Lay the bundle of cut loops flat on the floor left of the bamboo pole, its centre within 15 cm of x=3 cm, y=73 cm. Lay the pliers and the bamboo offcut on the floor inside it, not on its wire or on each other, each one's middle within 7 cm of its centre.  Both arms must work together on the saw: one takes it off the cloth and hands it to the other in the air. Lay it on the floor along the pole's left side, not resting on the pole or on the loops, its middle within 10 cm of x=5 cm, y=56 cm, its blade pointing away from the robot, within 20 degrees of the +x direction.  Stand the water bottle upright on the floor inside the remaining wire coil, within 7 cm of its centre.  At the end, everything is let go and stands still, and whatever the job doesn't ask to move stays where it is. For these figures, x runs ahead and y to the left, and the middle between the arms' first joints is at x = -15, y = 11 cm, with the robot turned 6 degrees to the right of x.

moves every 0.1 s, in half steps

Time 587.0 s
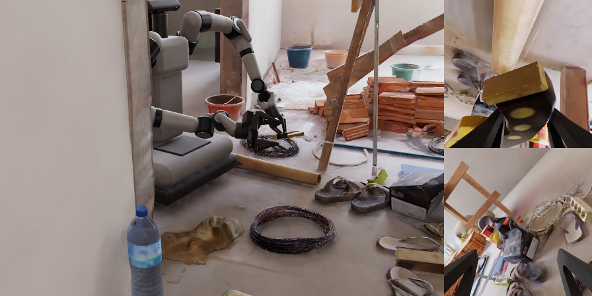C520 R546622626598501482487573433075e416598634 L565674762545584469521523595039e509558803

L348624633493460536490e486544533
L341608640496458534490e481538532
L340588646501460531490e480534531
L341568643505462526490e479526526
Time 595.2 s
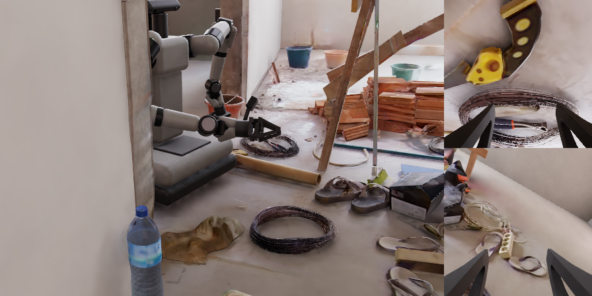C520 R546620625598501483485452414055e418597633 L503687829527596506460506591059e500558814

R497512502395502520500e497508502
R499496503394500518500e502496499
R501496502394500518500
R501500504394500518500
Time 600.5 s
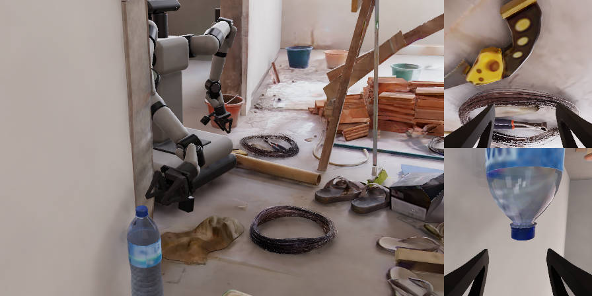C520 R454636531441527424579499438055e436583634 L503687829527596506460506591059e500558814

R494504477493496504500e503530501
R484514472491494508500e498540501
R470526477493496512500e497546502
R464528483496496512500e495540503
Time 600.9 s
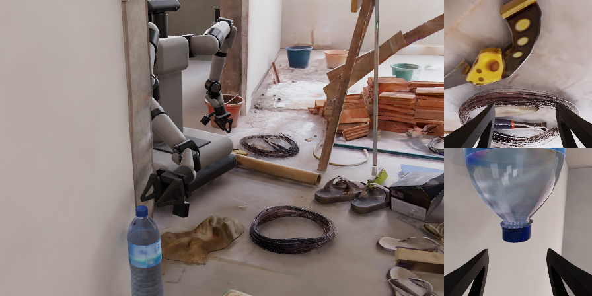C520 R452635525442520421580497440055e436588634 L503687829527596506460506591059e500558814

R473524492498498508500e495526503
R488514496e498514501
R500506500
R506504501
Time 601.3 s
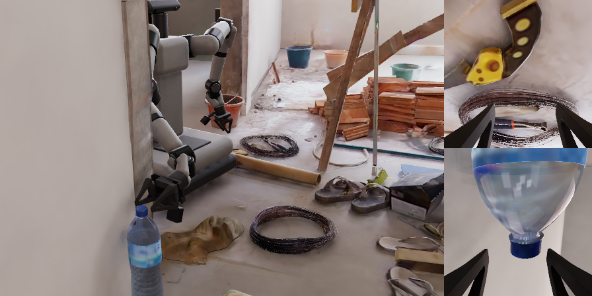C520 R448638524441518421580499440055e436591634 L503687829527596506460506591059e500558814

hold
hold
R503504501
hold
hold
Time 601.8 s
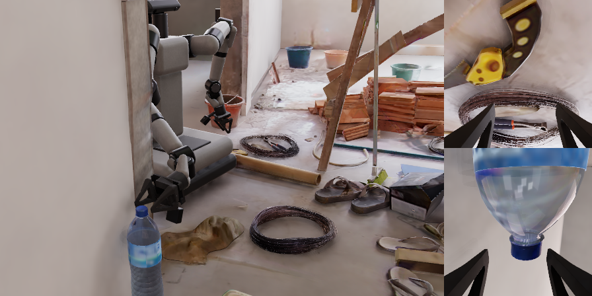C520 R448638524441518421580500440055e436591634 L503687829527596506460506591059e500558814

hold
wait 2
R498494489502498499500e504496499
R492492467507492496500e519490499
R483502456513488491500e530484502
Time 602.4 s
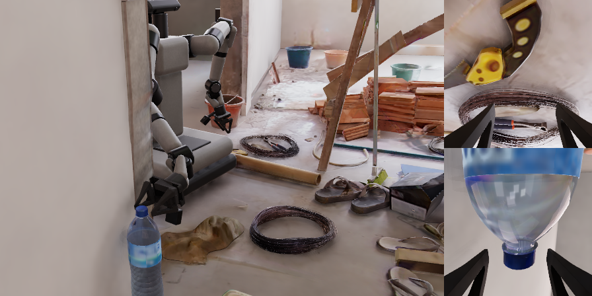C520 R448639521445522419583501444055e438591634 L503687829527596506460506591059e500558814

R484508470512490489500e526484502
R493504490506496494500e513490501
R508504502
R507498500
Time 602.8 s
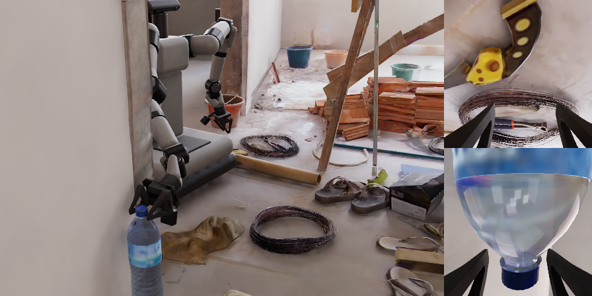C520 R446641518449527418585501447055e440589634 L503687829527596506460506591059e500558814

R502494499
R499494498
R496494498
R494496499
hold
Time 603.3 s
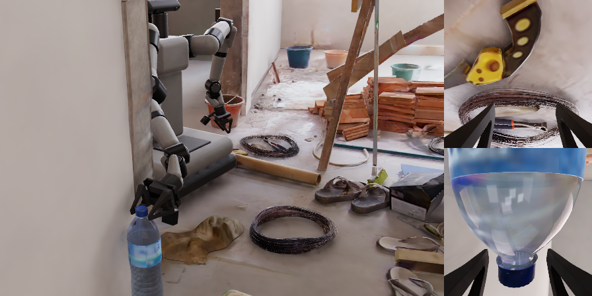C520 R447640518449527418585500448055e440589634 L503687829527596506460506591059e500558814

R500498500500502500460
R498498501500502500460
R500498500500500500460
R499500498500500500468
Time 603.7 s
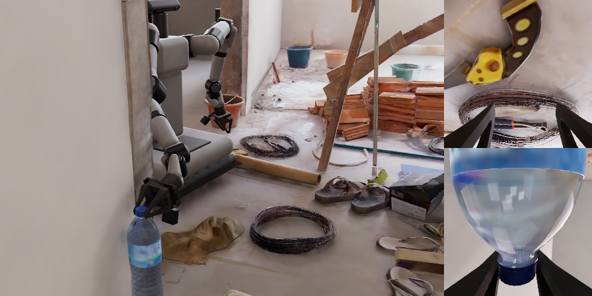C520 R447640518449527419585500447032e440589634 L503687829527596506460506591059e500558814

R497502499500500500468
R500498500500500500468
hold
hold
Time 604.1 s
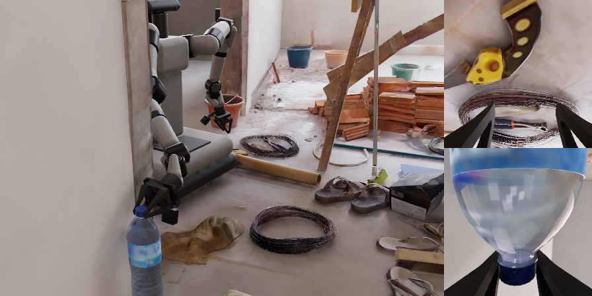C520 R447640518449527419585501447032e440589634 L503687829527596506460506591059e500558814

hold
hold
R523478499499500498490e502490499
R586418502497498495490e509464499
R661346517496494493490e516430499
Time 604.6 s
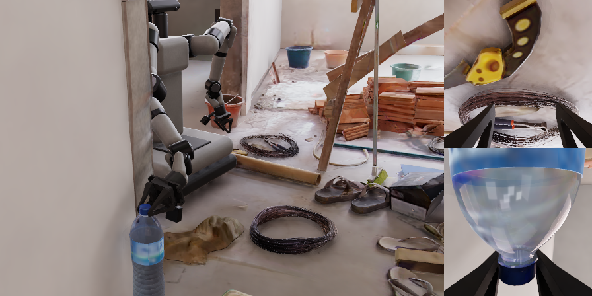C520 R453637521446529421583504445032e441586634 L503687829527596506460506591059e500558814

R640354507491490489490e513438498
R653316523488488489490e512420499
R631322559494494502490e505414504
R621336580498494508490e502414506
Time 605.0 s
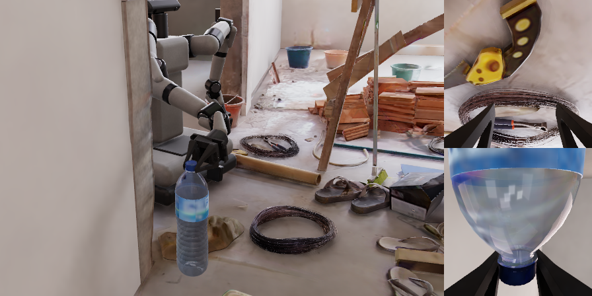C520 R482610530451529418587503450032e443574635 L503687829527596506460506591059e500558814

R598364560494490502490e503434508
R540418524493496500490e501464504
R494466499
R483492492
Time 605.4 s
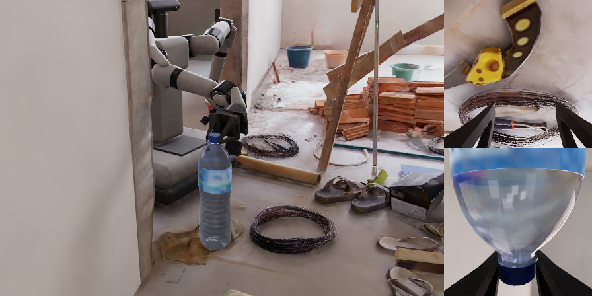C520 R492598536455528415589503454032e444567636 L503687829527596506460506591059e500558814

R491488494
R498480497
R503478498
R501478497
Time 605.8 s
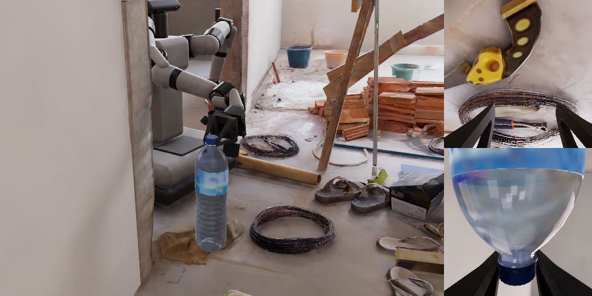C520 R490599536454527416588504453032e444567636 L503687829527596506460506591059e500558814

R501482497
R501488497
R499494498
hold
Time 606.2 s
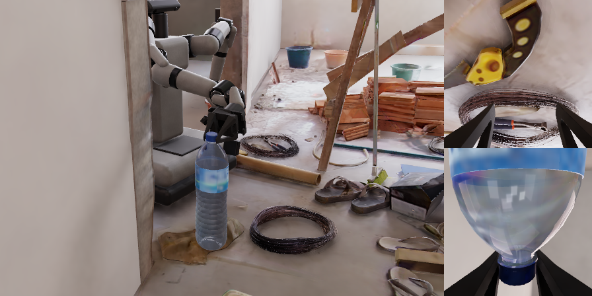C520 R490597535454526415588503453032e444566636 L503687829527596506460506591059e500558814

hold
hold
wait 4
R523504513500494500490e507502503
R584518547497480499490e518508509
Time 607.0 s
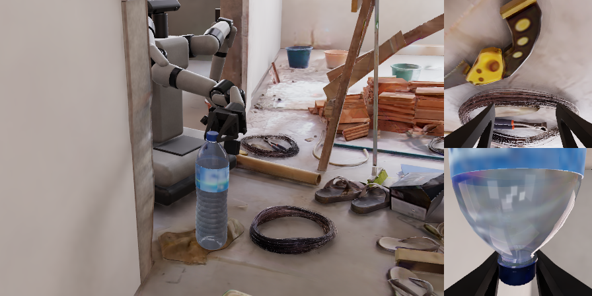C520 R492596536456525414589502455032e444567636 L503687829527596506460506591059e500558814

R663540600494458499490e534516518
R730568666497438499490e548524528
R671554629502452499490e536518522
R666558658503450498490e538516525
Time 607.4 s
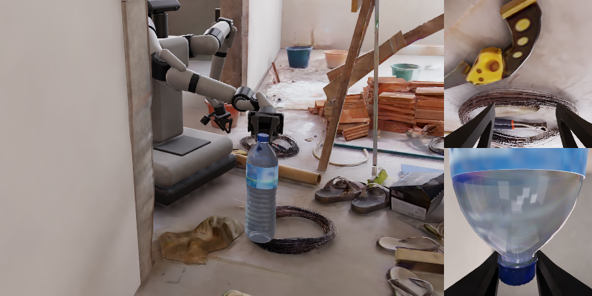C520 R528606563487524404599501487032e451570640 L503687829527596506460506591059e500558814

R656568696501444497490e537516530
R661598758503430501490e542522537
R618572693509450499490e533518528
R588554674512458497490e531512528
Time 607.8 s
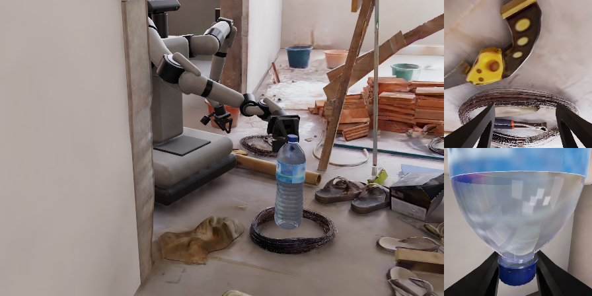C520 R554620604525526407597501526032e457573646 L503687829527596506460506591059e500558814

R547540635506468498490e521506520
R526550615504472502490e513508515
R519534571506484501490e512510511
R513506527505496497490
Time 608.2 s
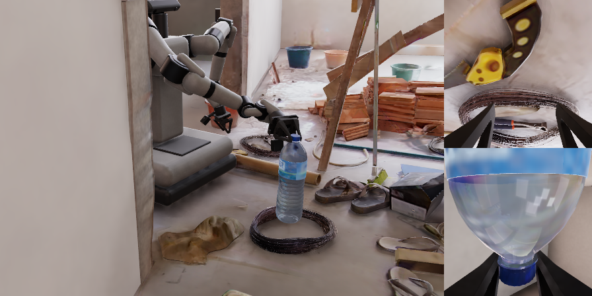C520 R559626621538527412592501540032e459574648 L503687829527596506460506591059e500558814

R506498501
R501500494
R501500494
R501500494
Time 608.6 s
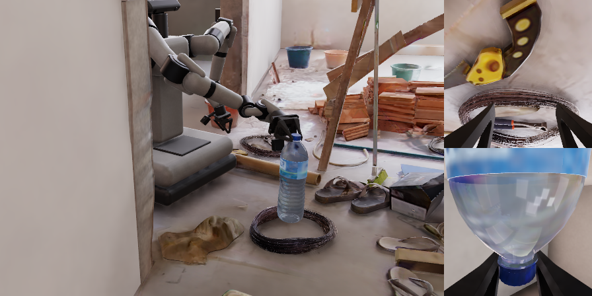C520 R559626621538527411592501539032e460574648 L503687829527596506460506591059e500558814

hold
hold
hold
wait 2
R498518501
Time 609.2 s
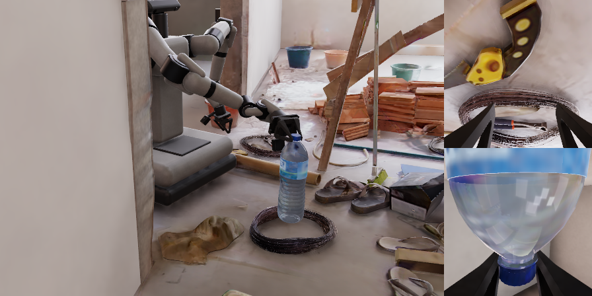C520 R559626620537527411592500538032e460574648 L503687829527596506460506591059e500558814

R499534503497500499490
R501546504
R503544512496496501490
R504538514496494501490
